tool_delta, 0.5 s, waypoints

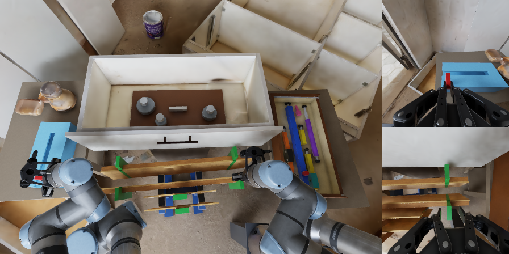R 242 836 108, -1 99 10, 100 0 9, 52. L -519 755 88, -73 69 1, 2 0 100, 14. Camera 1476, 2 93 37, 100 -2 0

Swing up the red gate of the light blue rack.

R500500500500500500499 L491500496500509500511
